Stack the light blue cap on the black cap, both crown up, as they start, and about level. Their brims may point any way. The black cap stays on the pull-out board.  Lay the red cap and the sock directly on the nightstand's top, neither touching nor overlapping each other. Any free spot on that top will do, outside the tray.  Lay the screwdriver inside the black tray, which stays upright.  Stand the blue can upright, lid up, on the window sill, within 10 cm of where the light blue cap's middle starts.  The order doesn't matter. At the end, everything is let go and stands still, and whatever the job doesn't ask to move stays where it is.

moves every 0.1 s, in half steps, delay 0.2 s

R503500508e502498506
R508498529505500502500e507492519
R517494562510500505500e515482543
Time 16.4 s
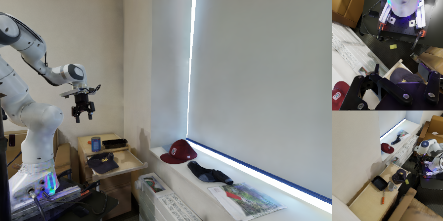C508 R383555496521593472407529524089e347458403

R532490603516500509500e525472572
R554488642521500512500e539464605
R579492678526502514500e556462637
R609498704529502515500e572464664
R643508721530504513500e590472685
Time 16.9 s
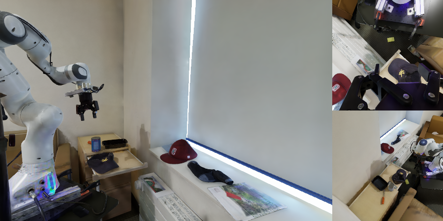C508 R387554513518597483406522527089e351456412

R677520729533506510500e607488698
R639522670522506507500e587498652
R663534666522506503500e596514653
R694540668527508497500e604532654
R655528630521506495500e581528616
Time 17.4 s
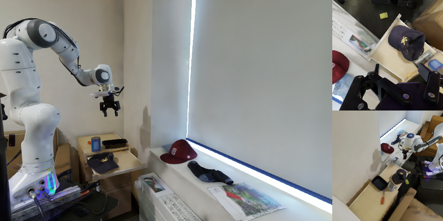C508 R413557546512599502407510535089e364453438

R693542628524508490500e594546624
R725556625526508484500e608564628
R680542596521506486500e587554597
R710560586520506485500e601572602
R730572577521508480500e608590602
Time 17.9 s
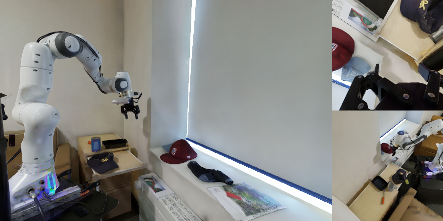C508 R447564568518597518411508544089e380460458

R758582567522508473500e618608601
R699564547514504478500e590588577
R691570533511504477500e589596568
R681566526512502475500e582598558
R682562517512502473500e579602551
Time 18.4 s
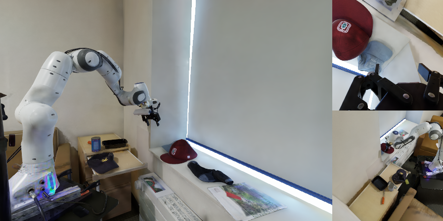C508 R484579575530592527415512551089e398474473

R671560504510500473500e574600542
R640552502507500477500e562588531
R599532506504498482500e543566521
R560510513502496489500e524540515
R533494516501496491500
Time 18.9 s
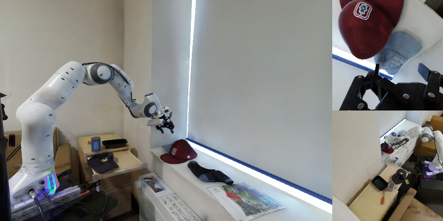C508 R511591574542586531419520555089e409487480

R520484514502496493500
R514484510500496494500
R513486506501496496500
R510490505
R510492503
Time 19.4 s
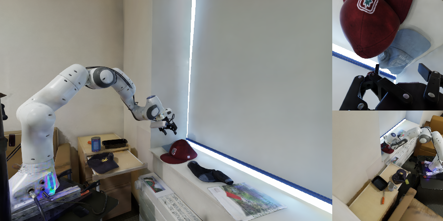C508 R513592575543584532419521554089e411491481

R507496502
R503500501
hold
hold
hold
